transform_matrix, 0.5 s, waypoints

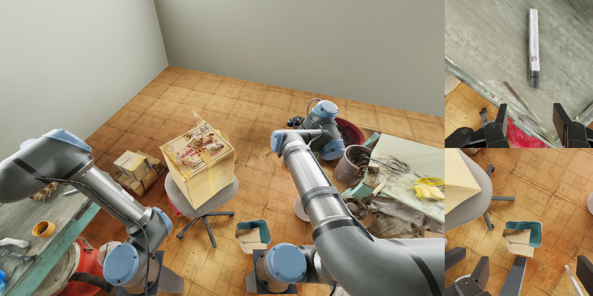R 428 -375 360, 11 15 -98, 12 -98 -13, 87. L 450 789 122, 0 -1 -100, 94 34 -1, 49. Camera -109 -67 1075, 64 0 -77, -1 -100 -1
right matrix: 0.986 0.122 0.114 0.428 0.105 -0.984 0.146 -0.375 0.130 -0.132 -0.983 0.360; gripper: 0.087
left matrix: -0.343 0.940 -0.004 0.450 0.939 0.342 -0.007 0.789 -0.006 -0.006 -1.000 0.122; gripper: 0.049

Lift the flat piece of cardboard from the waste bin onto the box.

right matrix: 0.994 0.092 -0.059 0.394 0.109 -0.825 0.555 -0.449 0.003 -0.558 -0.830 0.147
left matrix: -0.342 0.940 -0.005 0.450 0.940 0.342 -0.007 0.789 -0.005 -0.007 -1.000 0.122; gripper: 0.048
